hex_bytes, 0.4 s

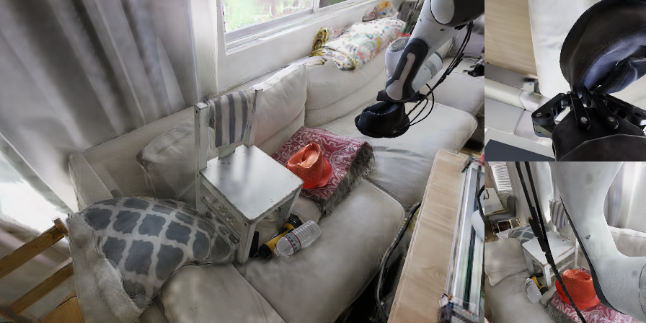R 687 586 957, 47 84 25, -75 24 62, 17. Camera 900, -4 69 73, 100 6 0

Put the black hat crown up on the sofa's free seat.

93C896A6A8007F17FCD0C
